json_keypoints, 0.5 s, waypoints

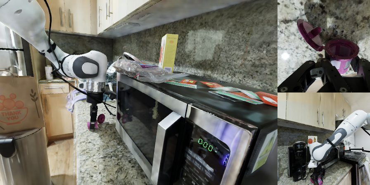R 591 86 18, -15 -7 -99, -45 -88 13, 39. Camera 315 -465 366, 70 66 -28, 70 -71 7
{"arm": {"points": [609.1, 94.7, 136.7, 604.0, 112.1, 14.4, 577.4, 60.1, 22.4]}}

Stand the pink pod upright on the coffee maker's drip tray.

{"arm": {"points": [584.1, 140.9, 208.9, 630.9, 109.7, 102.5, 620.7, 92.6, 104.9]}}
